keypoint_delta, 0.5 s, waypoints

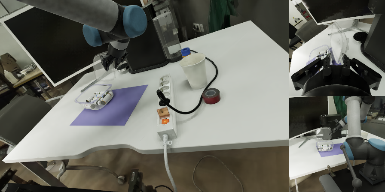R -272 233 756, -65 64 41, 71 31 63, 40. Camera 361, -21 50 84, 92 39 0

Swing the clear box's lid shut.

R481475471508519487496485517
